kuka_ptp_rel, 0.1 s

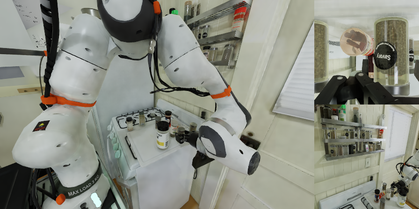R joints -16 28 -28 -125 70 89 -156, 467 -123 129, 35 86 -36, -93 38 1, 61. Camera 17 -368 500, 66 66 -36, 71 -70 1

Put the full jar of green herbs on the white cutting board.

PTP_REL {A1 0.03, A2 -0.87, A3 -0.26, A4 -0.21, A5 -0.45, A6 -0.17, A7 0.56}
